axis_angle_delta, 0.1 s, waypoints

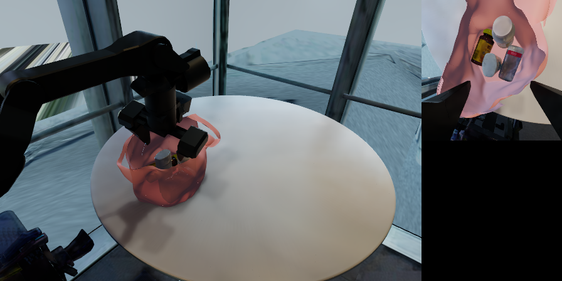R 464 17 163, 17 27 -95, 27 -94 -22, 86. Camera 162 -384 506, 63 55 -55, 65 -76 0

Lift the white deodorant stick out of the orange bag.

position: 0.1 0.3 -0.3; rotation: 0.31 0.75 -0.59 0.2; gripper: 4.7
